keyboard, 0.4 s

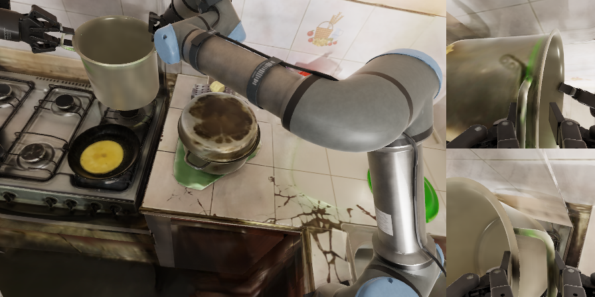R -131 507 754, -47 82 33, 88 42 21, 42. L -385 496 700, 85 37 38, 37 -93 9, 34. Camera 751, 11 81 57, 99 -13 0

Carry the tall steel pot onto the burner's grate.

R> a3 f5 x40 L> a3 f5 w2 e1
